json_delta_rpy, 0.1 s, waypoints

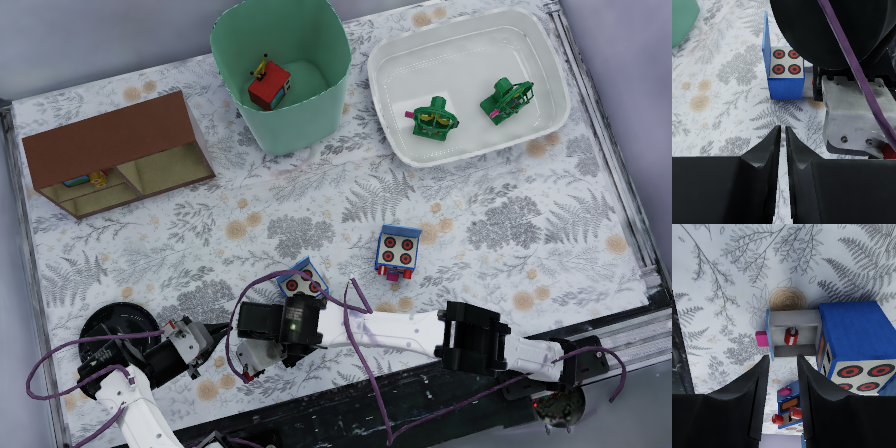R 187 89 67, 1 6 -100, 96 29 2, 26. L 214 235 164, 31 -91 -28, -94 -33 0, 4. Camera 57 88 1387, 22 -6 -97, -27 -96 0

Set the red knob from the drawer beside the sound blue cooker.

{"right": {"position": {"x": 8.9, "y": -0.7, "z": -8.5}, "rotation": {"roll": 0.2, "pitch": 0.3, "yaw": 0.8}}}
